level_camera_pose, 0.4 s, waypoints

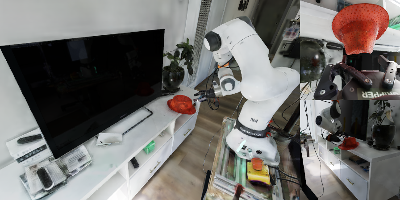R 383 627 1034, -84 47 25, -29 0 -96, 87. Camera 744, 1 54 84, 100 -3 0
R596657508416547525471500404087

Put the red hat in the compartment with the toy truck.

R581666513415547524473499404086
